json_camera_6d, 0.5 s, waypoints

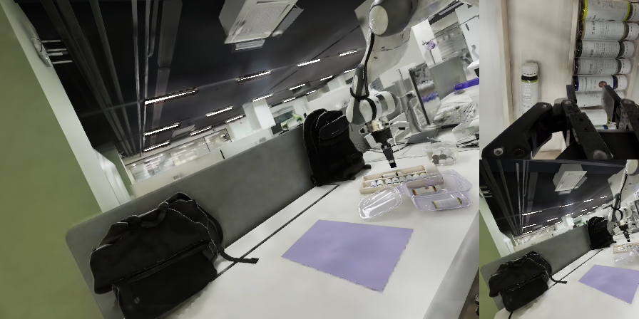R 693 21 886, 35 94 -3, -57 19 -80, 28. Camera 430, -39 -92 -6
{"arm": {"position": [0.693, 0.021, 0.886], "rotation": [0.742, -0.293, -0.603, -0.573, 0.192, -0.797], "gripper": 0.028}}

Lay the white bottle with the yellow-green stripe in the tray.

{"arm": {"position": [0.629, 0.026, 0.654], "rotation": [0.818, -0.332, -0.470, -0.545, -0.187, -0.817], "gripper": 0.029}}
